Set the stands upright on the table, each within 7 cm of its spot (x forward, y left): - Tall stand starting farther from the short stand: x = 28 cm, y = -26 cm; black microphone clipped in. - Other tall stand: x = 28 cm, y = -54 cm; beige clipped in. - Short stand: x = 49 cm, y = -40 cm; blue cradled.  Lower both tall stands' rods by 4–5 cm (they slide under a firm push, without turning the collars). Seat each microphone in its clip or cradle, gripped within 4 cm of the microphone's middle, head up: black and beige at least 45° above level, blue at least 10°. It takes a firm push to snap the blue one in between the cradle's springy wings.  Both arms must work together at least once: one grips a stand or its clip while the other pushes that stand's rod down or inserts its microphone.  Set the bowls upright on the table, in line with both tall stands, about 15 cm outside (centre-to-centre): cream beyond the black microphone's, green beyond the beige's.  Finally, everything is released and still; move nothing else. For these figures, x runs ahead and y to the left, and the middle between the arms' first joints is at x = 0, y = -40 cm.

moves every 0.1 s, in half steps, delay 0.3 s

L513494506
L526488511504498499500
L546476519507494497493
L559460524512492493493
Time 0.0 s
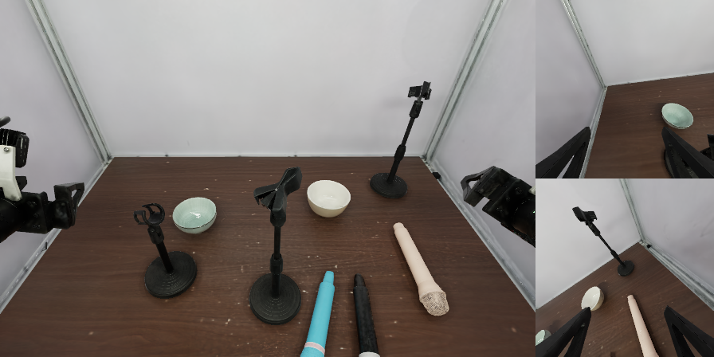C539 R601585345508541591584546472093 L406576344496528596599515500093

L564440527520484490489
L564422527527478485493
L563420519530474482491
L559426514531472481494
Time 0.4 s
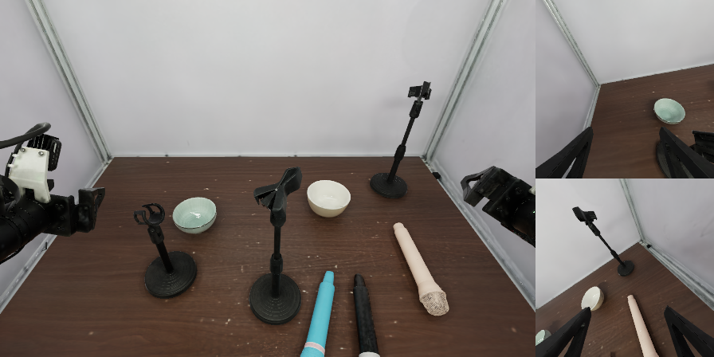C539 R601585345508541591584546472093 L416579347500533595598518494085

L551438499531472481491
L550446491531472480494
L548462475531474480491
L546474463531476480494
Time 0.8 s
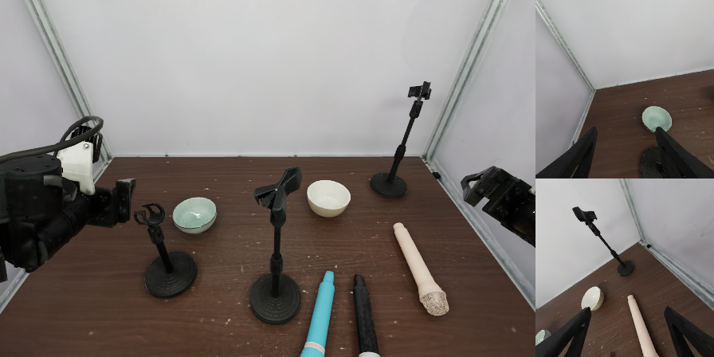C539 R601585345508541591584546472093 L431576349497527596598518498074

L536494448529478480494
L527518436525480482500
L514540430521482483500
L505550429520484484500
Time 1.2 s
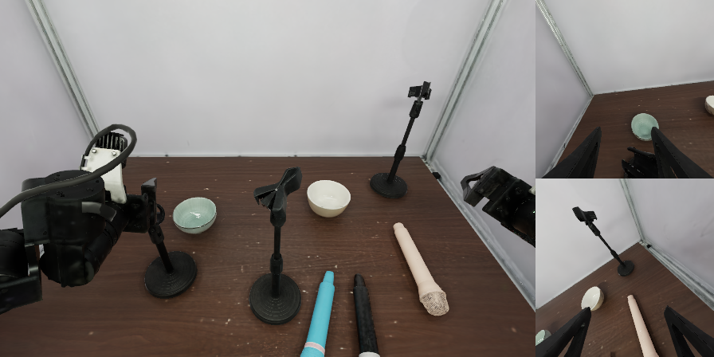C539 R601585345508541591584546472093 L443575345494517598599515503065

L494568440516488481500
L486582452512490480500
L477592474507494478500
L475594490504496477500
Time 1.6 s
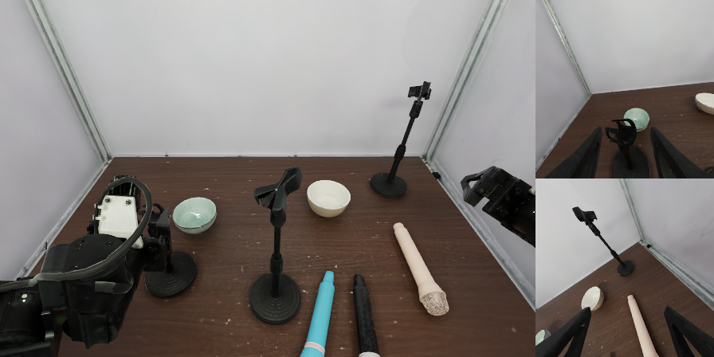C539 R601585345508541591584546472093 L449584333494509599599514505063

L475578503501498476500
L480562510500500477500
L491526510501502474500
L497504510502500478500
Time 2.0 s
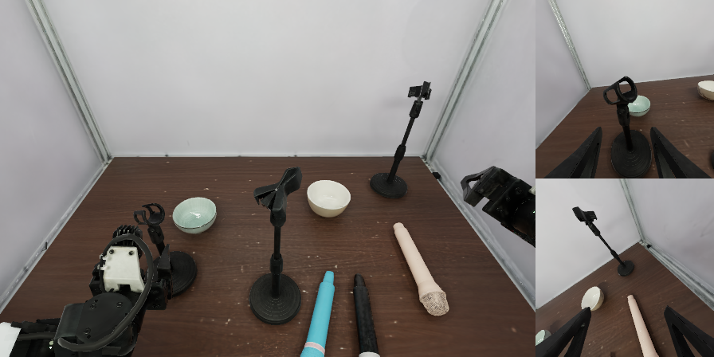C539 R601585345508541591584546472093 L446601329494508600599514505063

L502494506502500482500
L501494504502500489500
L499498503501500491500
L497498503500498494500
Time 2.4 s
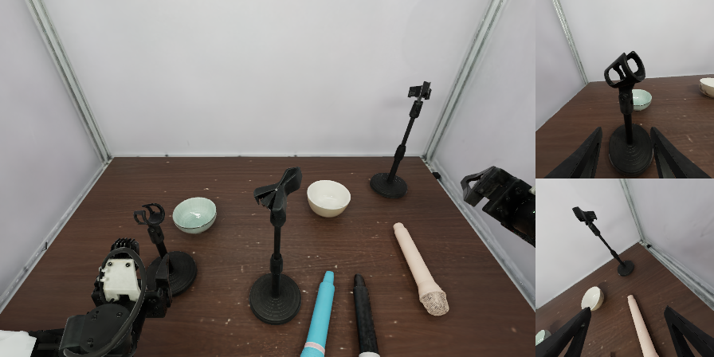C539 R601585345508541591584546472093 L444607329495508600600507504063

L497500503
L496502501
hold
hold
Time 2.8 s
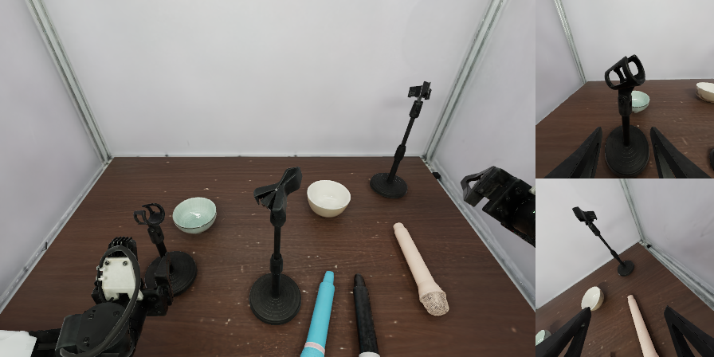C539 R601585345508541591584546472093 L445606330495508600600503504063

hold
hold
L501496502
L503494501
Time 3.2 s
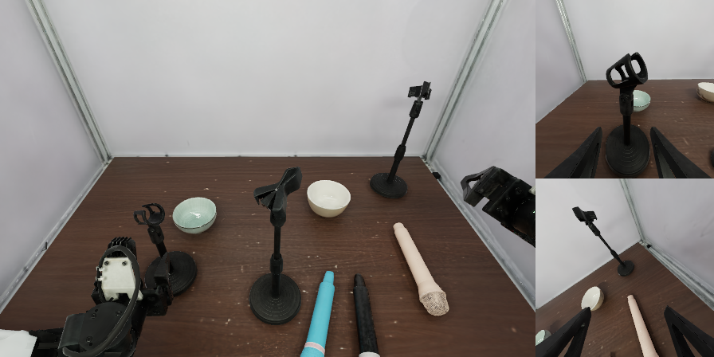C539 R601585345508541591584546472093 L444607330495509599600503505063

L503496501
L503496501
L501496515
L502496527499502498500
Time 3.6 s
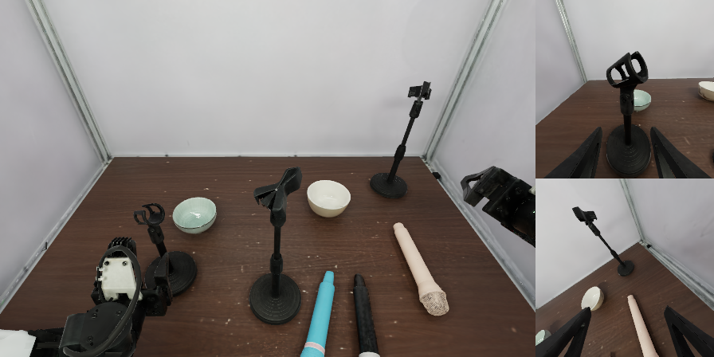C539 R601585345508541591584546472093 L444607330495509599600504505063

L501496547501504497500
L507496557500508500500
L512496558503510501500
L516492554502512499500
L521490539504512499500
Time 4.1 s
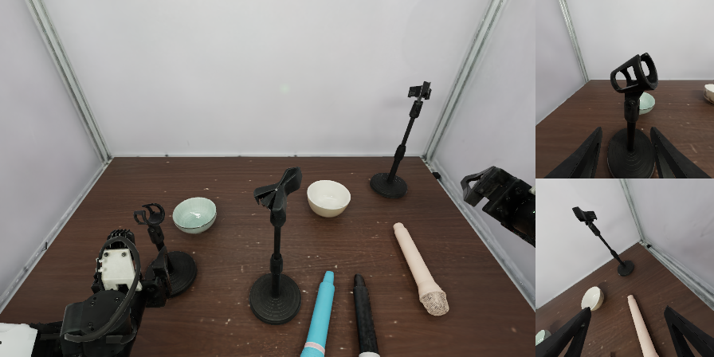C539 R601585345508541591584546472093 L442607334492510599600503508063

L522490528504512499500
L521492515504510499492
L516492509504508499492
L512492504504506499488
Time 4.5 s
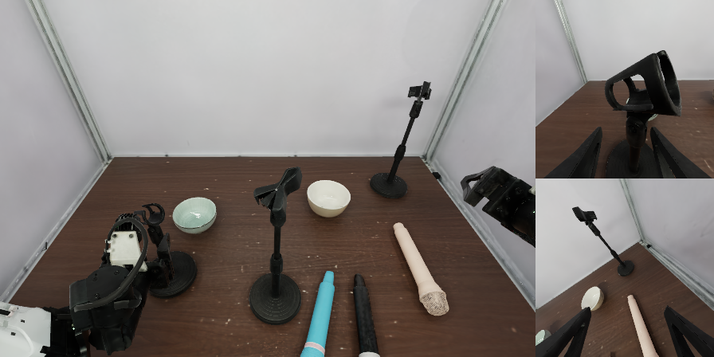C539 R601585345508541591584546472093 L441607342493510599600503507063

L510494503504504499493
L508494503503504501489
L508496503503502501493
L505496502503502501489
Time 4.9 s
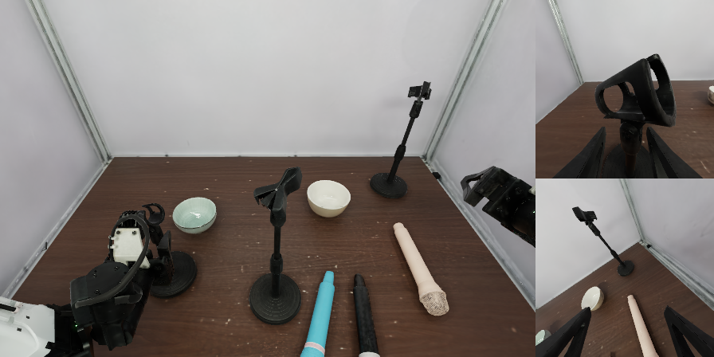C539 R601585345508541591584546472093 L443607343496510599600503504051

L505496502502502499493
L503498501502500499460
L500498500499500498463
L500500500500500500474
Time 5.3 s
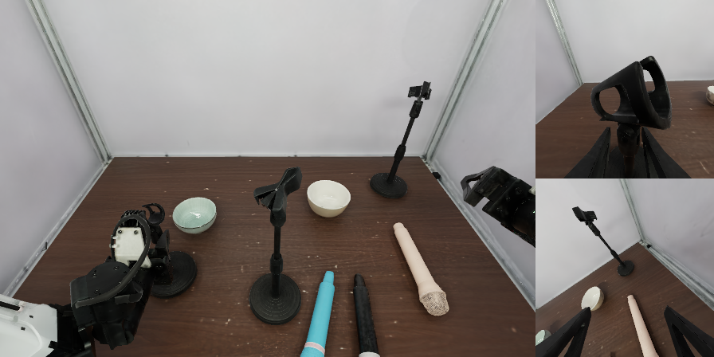C539 R601585345508541591584546472093 L443607344497509600600503503039

L498500501499498498474
L498500501499498498474
L498488501
L500478500
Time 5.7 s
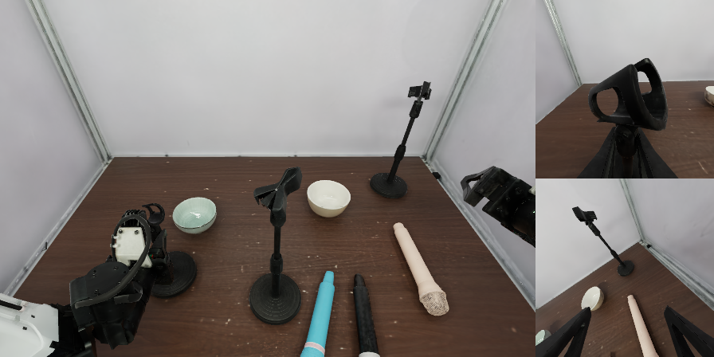C539 R601585345508541591584546472093 L444607344497509600600503502026

L498462501
L498448501
L500438500504500494490
L501430502505500492490
L503444501506500489490
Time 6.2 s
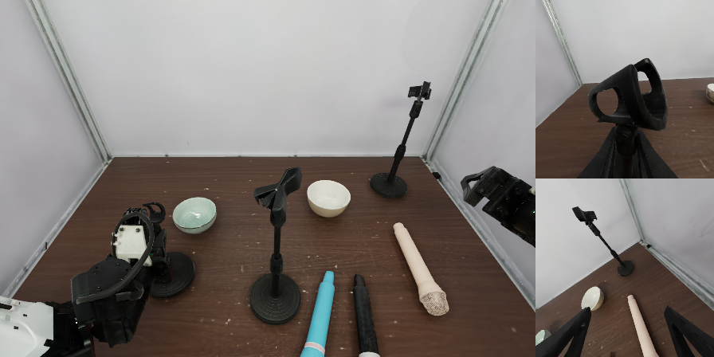C539 R601585345508541591584546472093 L444606344497511599600507502026

L501458504505498492490
L501468504506498489490
L503470503506498489490
L503466503508498486490
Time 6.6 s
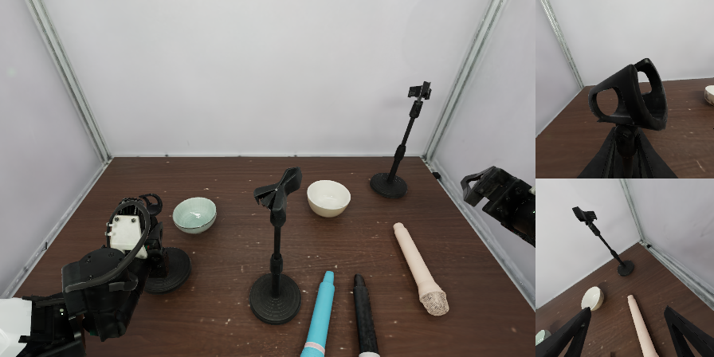C539 R601585345508541591584546472093 L443601343497512599600508502026

L503462503509498486490
L503464503509498486490
L501470502508498486490
L500478500506498489490
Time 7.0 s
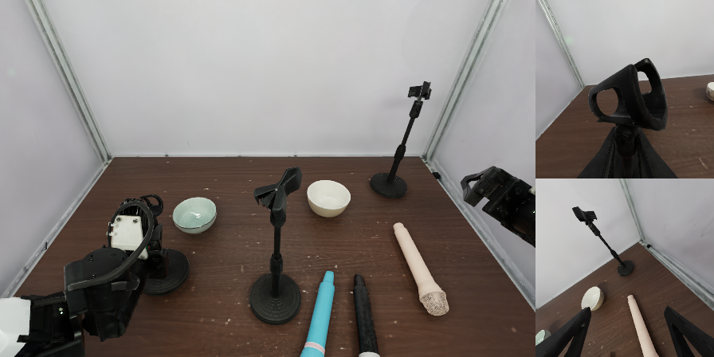C539 R601585345508541591584546472093 L443601343497513599600510502026

L498484501505498492490
L498490501504498494490
L498496501
hold
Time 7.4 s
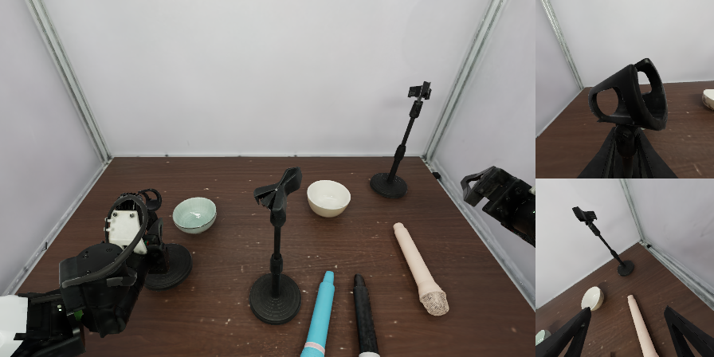C539 R601585345508541591584546472093 L444598344497510599600506502026

hold
L500504500
L500506500
L502506499
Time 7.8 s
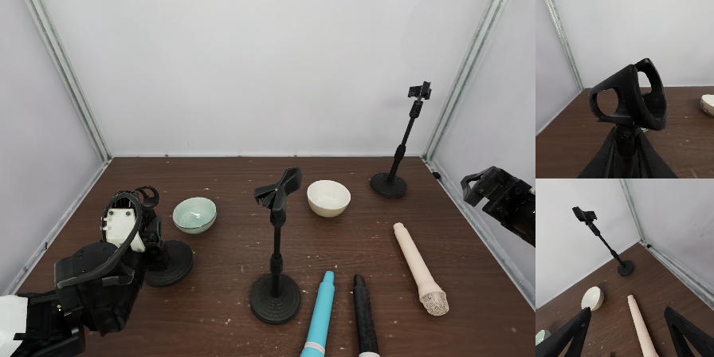C539 R601585345508541591584546472093 L444596344497508600600503503026

L502506499
L502506499
L502506499
L502506499
R498500516503498497495 L522494496499508503490
R497500531506496493495 L541480490499516503490
R495498560511492489488 L577460494499528503490
R492494580518488485491 L606444498497538503490
R493486597524486480484 L629438517497548503490
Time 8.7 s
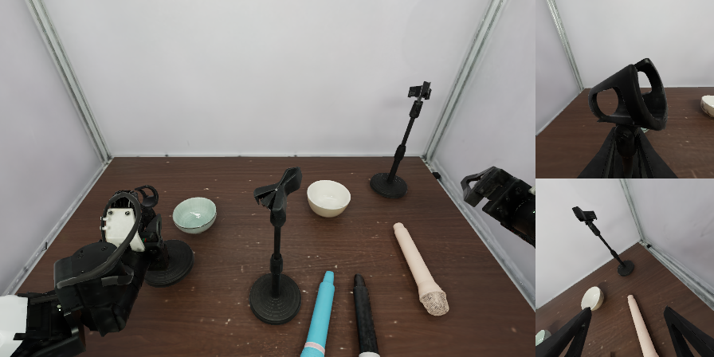C539 R601585345508541591584546472090 L444596344497508600600502503026

R491476604530482478490 L640444534498552505490
R489466609536480477484 L643470560497556510490
R491458611540480476490 L641488581496558512490
R489458609544480475485 L629502600498556511490
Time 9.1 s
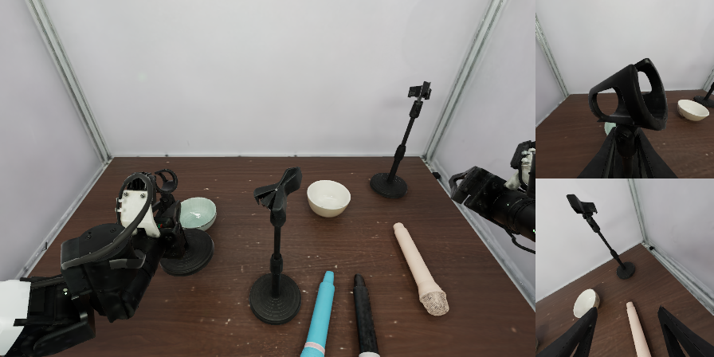C539 R600589356507540591588540475074 L457586345511507599599498489026

R488450608546478474491 L625502606501558508490
R489450609547478473490 L620506606503560503490
R491450609549478472500 L616508607504562499490
R488442614553478471500 L608510606507564495490
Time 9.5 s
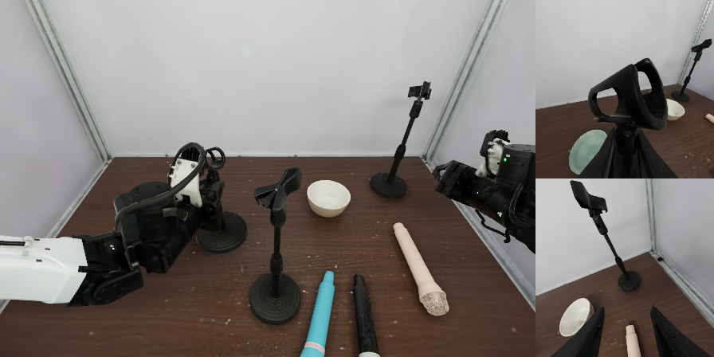C539 R599593371504532595594532485057 L476586360530511595595502469026

R488428618559476471500 L600508609510564492490
R488418618564476471500 L587510597512560491490
R488420612564476471500 L576510586513558491490
R489426592558480473500 L561510558515550490490
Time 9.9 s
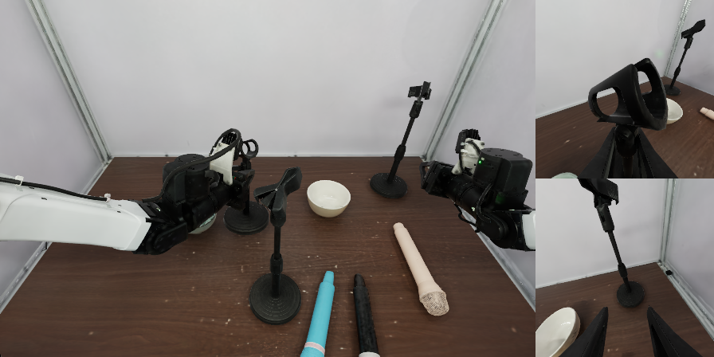C539 R599599386498523597598521497050 L490595380550518585586502449026

R488430573553482475500 L552508536517542489490
R491428544545486483500 L536502510517532489490
R494428524536492488500 L528512494514524492490
R496434512527494492500 L516516487509518496490
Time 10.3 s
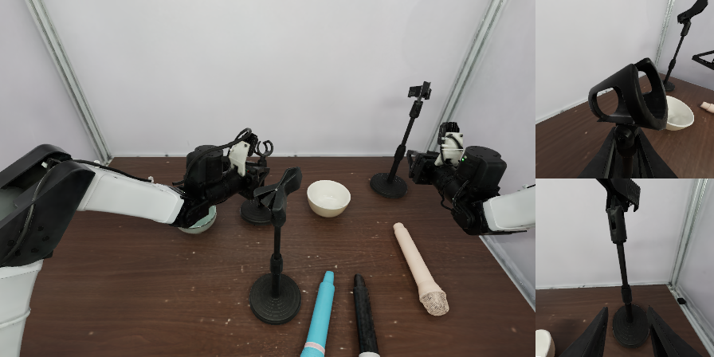C539 R598599403490507599599510509050 L498605397565519573575499434026

R497442508521496494500 L512518487506514498490
R499450509518498495500 L508518488503512501490
R501454508516498498500 L506516487501510502490
R501460508515500499500 L504516488499510503490
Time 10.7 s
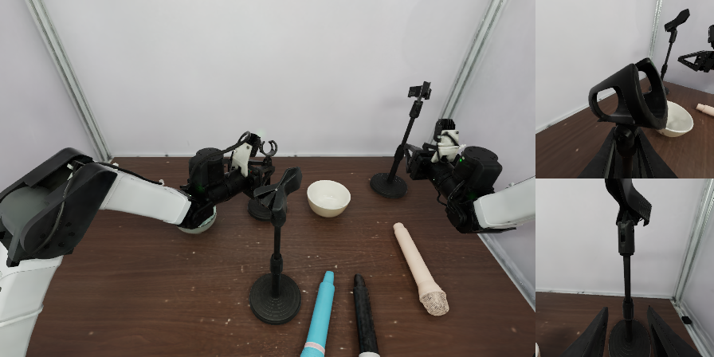C539 R597597406486498599599504514050 L501606398571511569570500428026

R501474504508500499500 L505516490499508503490
R501492502 L505516490498508501490
L505516490498508501490
L503516490498508501490
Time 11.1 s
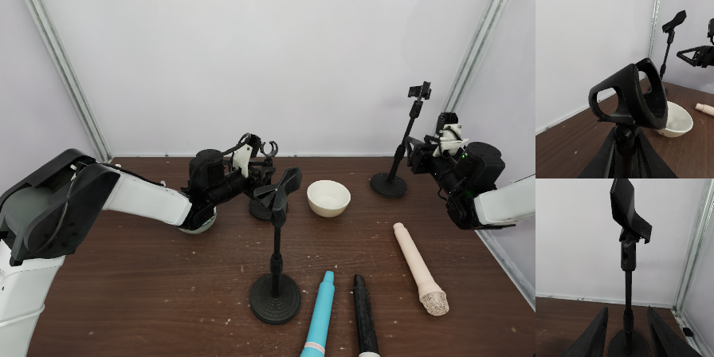C539 R597591407485491598599502515050 L502606398572510569569501428026

L501514491496506501490
L500514494496504501490
L500514494
L500514494
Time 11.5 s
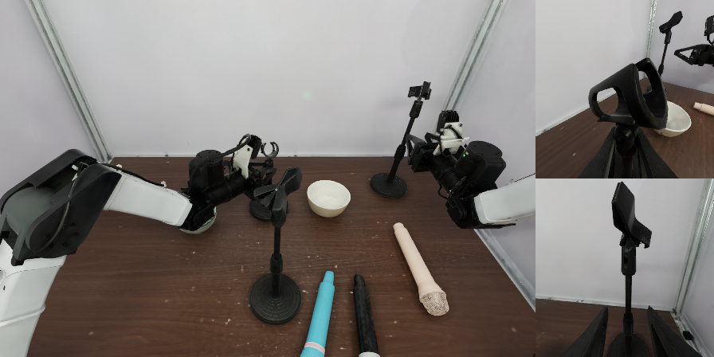C539 R597590407485490598599501515050 L502606398574509567567502426026

L500514496
L499514496
L499514498
L499512498
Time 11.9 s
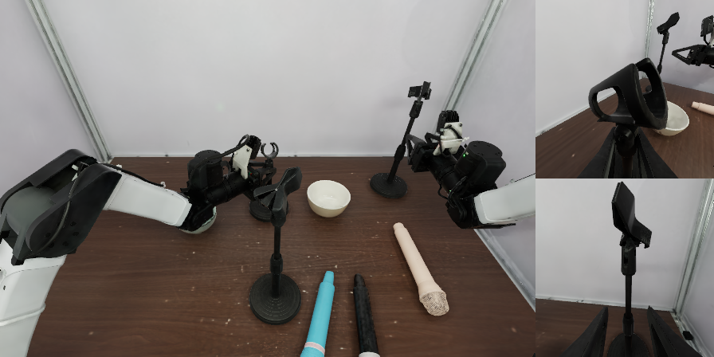C539 R597590407485490598599501515050 L502606397575508566566502425026

L499512498
L499512498
L499512498
L499512498
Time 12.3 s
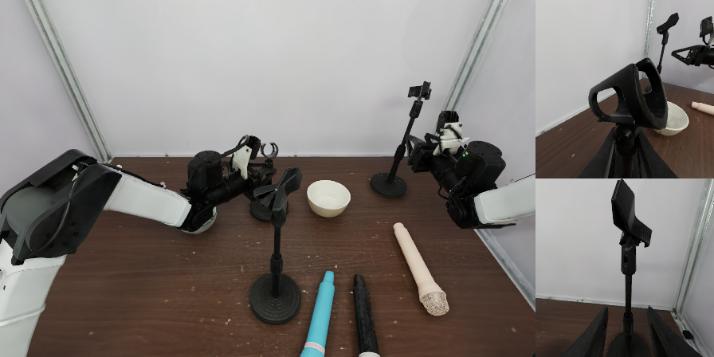C539 R597591407485491598599501515050 L502606397575508566566502425026

L499512498
L499512498
L499512498
R501494513 L499512498494500502536
R501492525 L499512498494500502536
R499490543 L497510499497500503534
R498502556 L501494502
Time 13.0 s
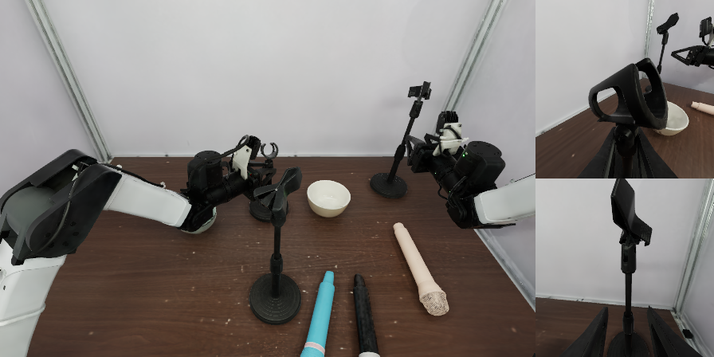C539 R597591407485491598599501515050 L502606397575508566566502425027

R498522556494500500500 L501482504508500499500
R497530553492498501500 L501482504508500499500
R495530536492498501500 L489482494508500499500
R495526526492498501500 L479482485508500499500
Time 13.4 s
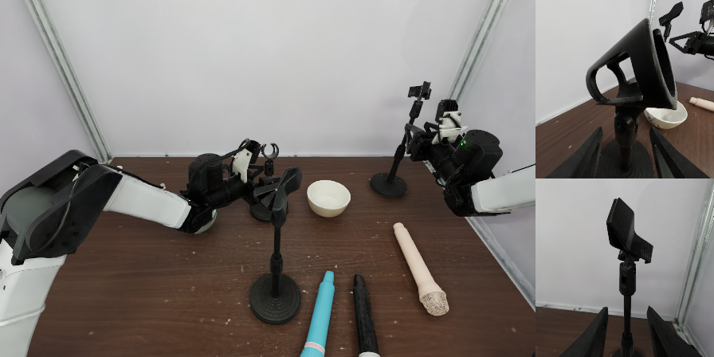C539 R597585413485487598599501515050 L502610396575513565566499425061

R497522514494500500492 L459482460504498500500
R497522508494500500492 L443466443
R496522506496500500487 L436442418504494500500
R495524504494498500492 L439422403503490501500
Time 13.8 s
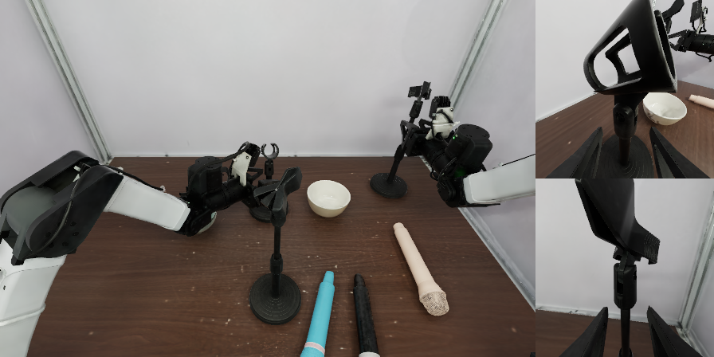C539 R597587419485488598599501515049 L501614395574516565566498425061

R495522504496498500487 L447432385496486506500
R495520504496498500492 L455454374485482512500
R495518504496500501487 L464484357475482518500
R497512503498500501492 L463510354468478523500
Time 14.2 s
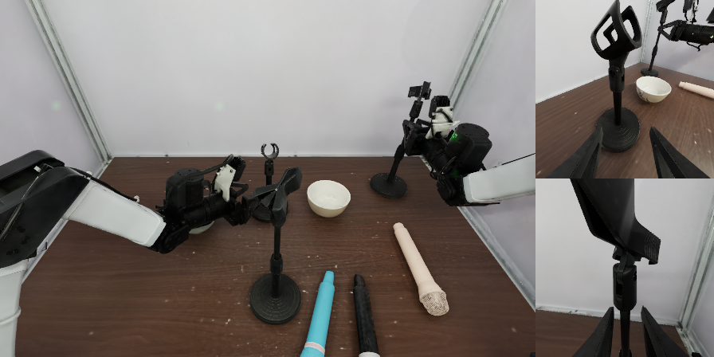C539 R597587419485489598599501515035 L491613381573522565567497426061

R498502501500500500474 L455526356465476526500
R500496500500500500478 L452538360463472527500
R502496499501500502489 L457544360462472530500
R500494500502500499489 L461550361462472530500
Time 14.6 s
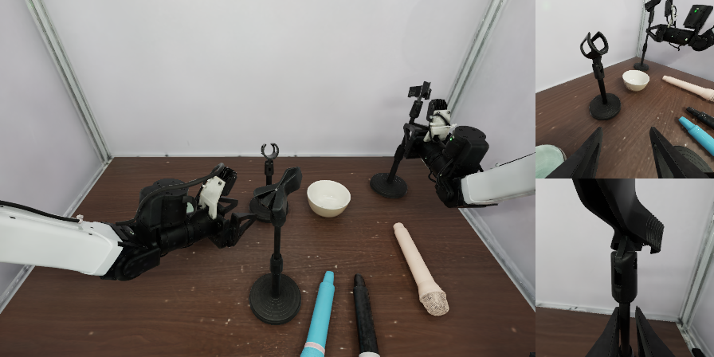C539 R596590420484491598599501516016 L488607357569532565570496428061

R500494500502500499489 L473550363465472531500
R500496500 L479552367465470533500
R500496500 L496546379470468533500
R500496500 L516526391473466530500
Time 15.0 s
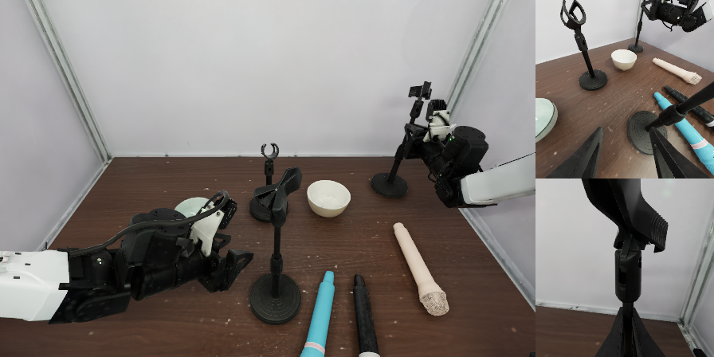C539 R596590420484491598599501516011 L487609333562549561573492432061

R500476500 L537516413479466528500
R501456502 L542522426479464529500
R500436500 L541526450480464531500
R499418496 L543524466482466531500
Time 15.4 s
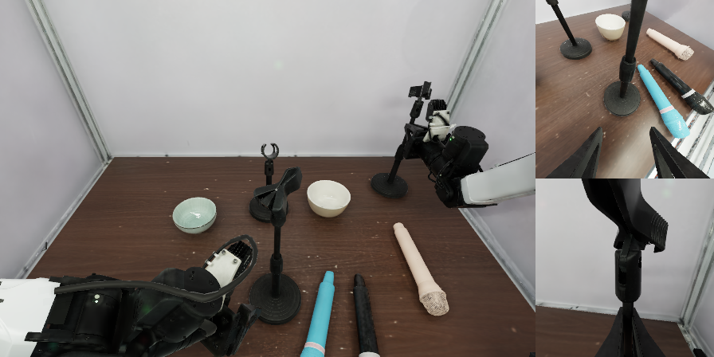C539 R596590420484491598599501516011 L492614310552566554577491437061

R499420492 L544524485481468529500
R499422487509500501490 L545526495482472531500
R499424487513500501490 L543532505479474529500
R499424487517500500490 L540536510477476530500
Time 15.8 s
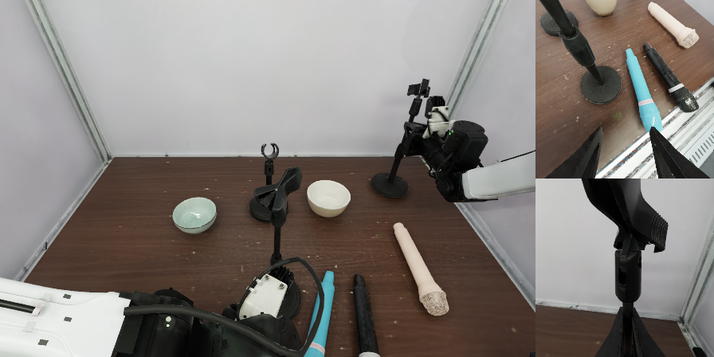C539 R596589422484496599599502516011 L505617300538577551584493447061

R499424487517500500490 L532542516477478528500
R499424487517500500490 L524544523477480528500
R500426489517500500490 L509544524480482527500
R501428491520500501490 L502542521482484526500
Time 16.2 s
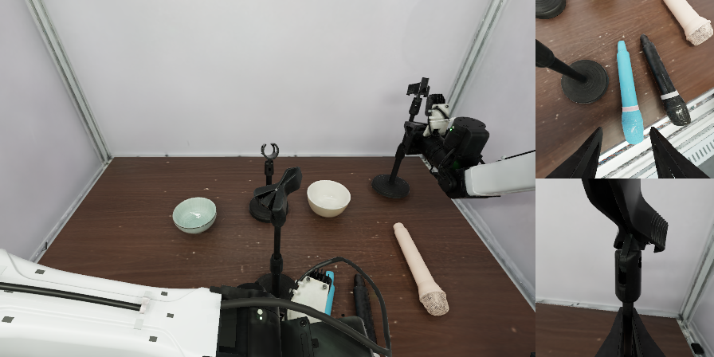C539 R596589422484499599599503516011 L517620299527585545590495456061

R502430493522500500490 L487530511489490521500
R500438494522500500490 L481518507493492516500
R499450496519500499490 L474510506497496514500
R499462498515500501490 L479504508500496511500
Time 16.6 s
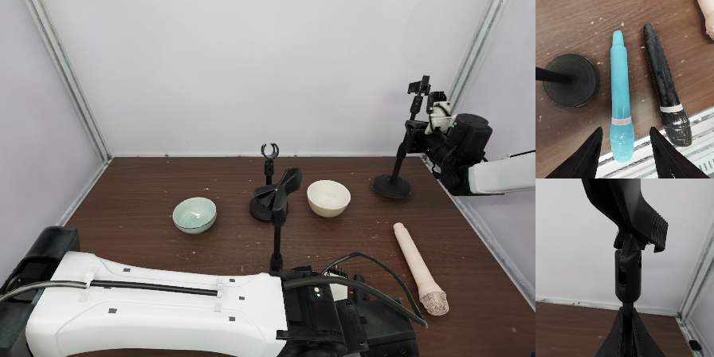C539 R596587421484500599599503516011 L523626302517591538593498463061

R500474500511500500490 L482502509501496508500
R501482502509500501490 L485502512503496507500
R501488502 L489500511502496506500
R501494502 L493500509
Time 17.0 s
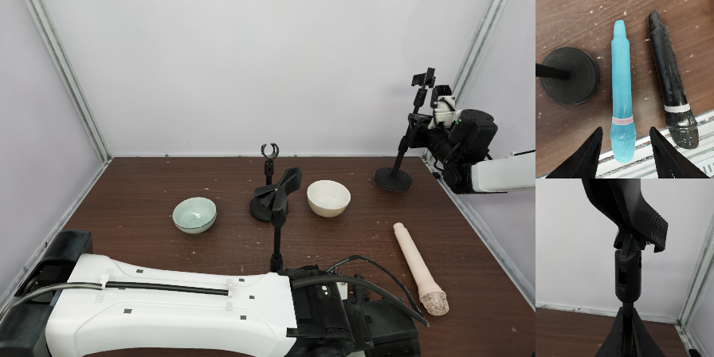C539 R596582420484495599599502516011 L522628301513593535593501464061

L497502508
R499508503 L498504505
R499512503 L499504503
R499512503
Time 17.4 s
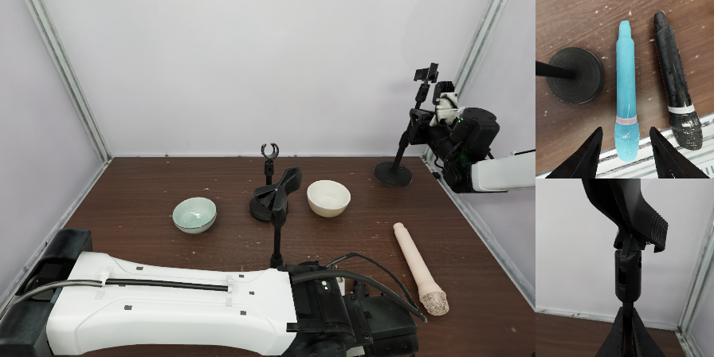C539 R596579420484490598599501516011 L521627302511593535594502465061

R501512502
R501512502
R501512502
R499510503
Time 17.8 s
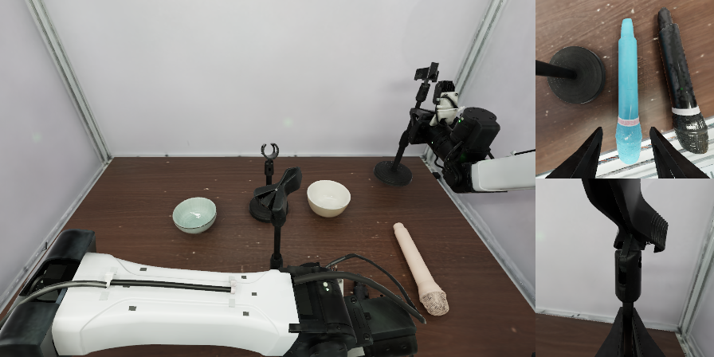C539 R596579420484490598599501516011 L520628302509593536594504466061

R499512503
R480496493496490500490
R461484483496480500490
R428460464497462499490
R399436443497448499490
R369414422500434500490
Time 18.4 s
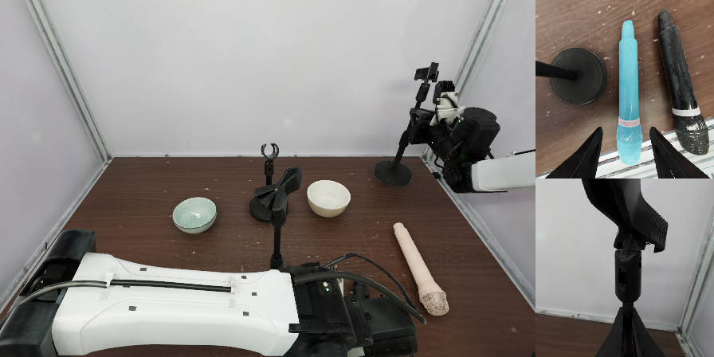C539 R596579420483490598599501517011 L520628303509593536594504466061

R348406406503424501490
R335426401499420503490
R335456401494420500490
R334484403487422499490
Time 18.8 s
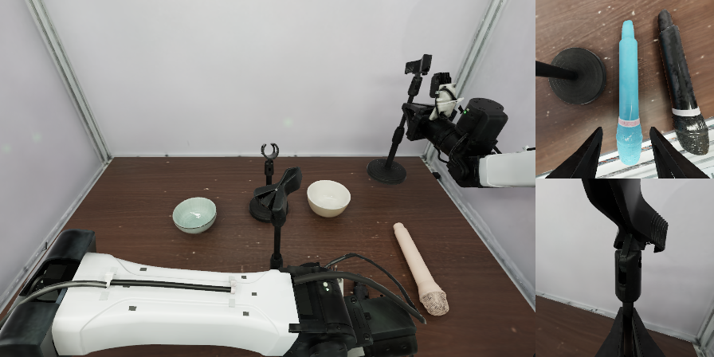C539 R585571415464490593593500536011 L520628303509593536594504466061

R338498404486422497490
R342504402486424497490
R345504399489426498490
R349508398490428497490
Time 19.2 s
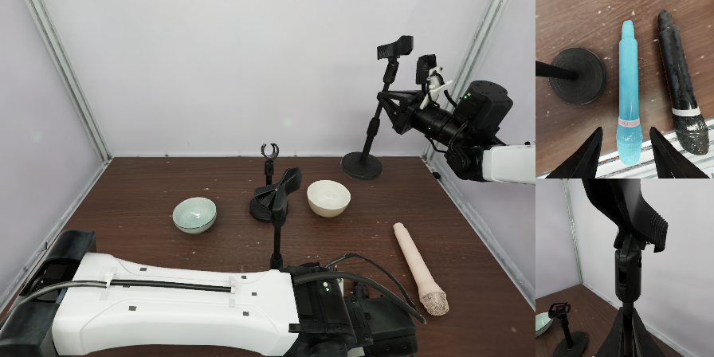C539 R561561402433487573573499568011 L520628303509593536594504466061

R350518399490430497490
R351532403490430495490
R354546411488432496490
R355564419487434494490
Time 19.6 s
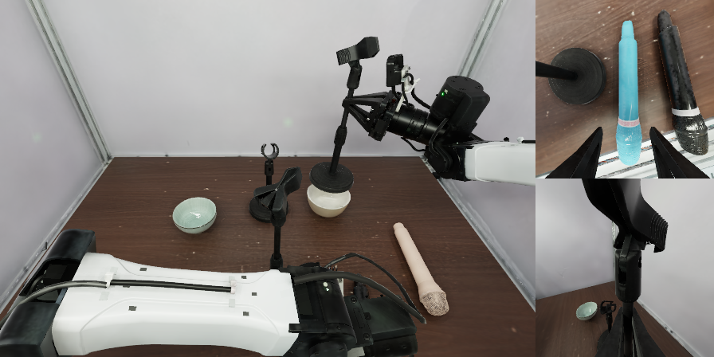C539 R538558388411488544544499590011 L520628303510593536594504466061

R356576421484436493490
R358578420484438491490
R359576417486440492490
R364574413488442492490
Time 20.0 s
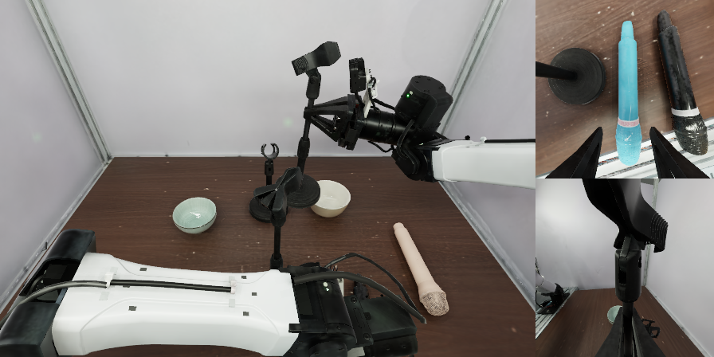C539 R515558373401487511511497599011 L520628303510593536594504466061

R368576409488444492490
R378580406487448490490
R383584402485450489490
R397588407484456487490
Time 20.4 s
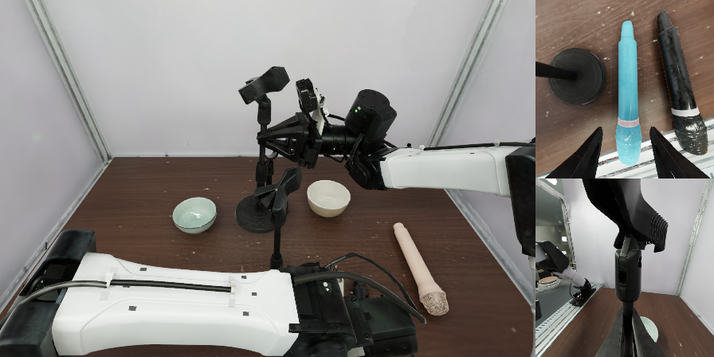C539 R493564359403487479479496598011 L520628303510593536594504466061

R409592415483462485490
R433598438483472485490
R450602459483482483490
R470600484483492485490
